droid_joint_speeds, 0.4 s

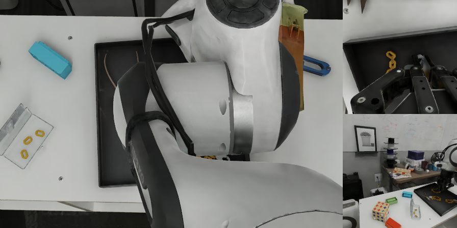R joints -15 47 12 -96 -13 141 -83, 669 -43 19, -1 2 -100, -100 6 1, 13. Camera 448 5 858, 22 2 -98, 1 -100 -2

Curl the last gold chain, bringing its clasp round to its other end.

[0.00, 0.00, 0.00, 0.00, 0.01, 0.00, 0.00, 1.00]
